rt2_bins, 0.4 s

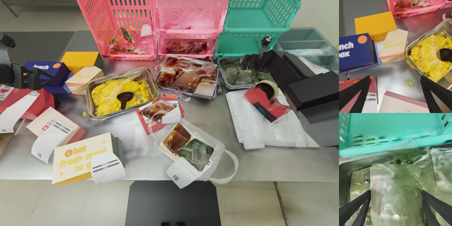R 772 -381 59, 63 3 -77, -7 -99 -9, 83. L 557 471 198, 64 -18 -75, -26 -97 0, 85. Base. Camera 218 23 549, 49 0 -87, 1 -100 0

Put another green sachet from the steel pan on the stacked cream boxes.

0 124 135 176 125 131 131 52 128 128 128 128 128 128 35 128 128 128
